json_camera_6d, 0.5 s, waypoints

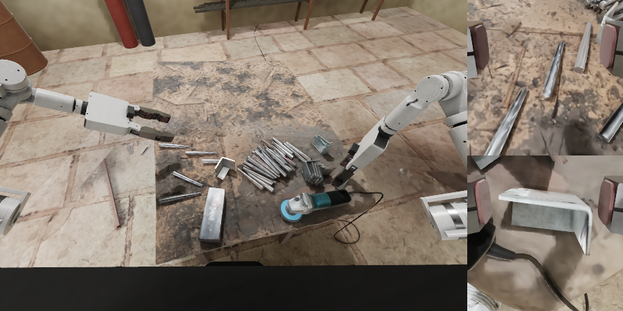R 462 77 876, -6 54 84, 62 -63 46, 101. L -271 -116 847, 78 14 61, 29 78 -56, 102. Base. Camera 812, 0 -59 -81
{"right": {"position": [0.462, 0.077, 0.876], "rotation": [-0.779, -0.552, 0.299, 0.624, -0.633, 0.458], "gripper": 0.101}, "left": {"position": [-0.271, -0.116, 0.847], "rotation": [0.550, -0.612, -0.569, 0.290, 0.778, -0.556], "gripper": 0.102}, "base": [0.000, 0.000, 0.000]}

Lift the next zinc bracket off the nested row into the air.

{"right": {"position": [0.465, 0.084, 0.881], "rotation": [-0.779, -0.552, 0.299, 0.624, -0.633, 0.458], "gripper": 0.055}, "left": {"position": [-0.272, -0.115, 0.848], "rotation": [0.553, -0.611, -0.567, 0.290, 0.779, -0.556], "gripper": 0.102}, "base": [0.000, 0.000, 0.000]}
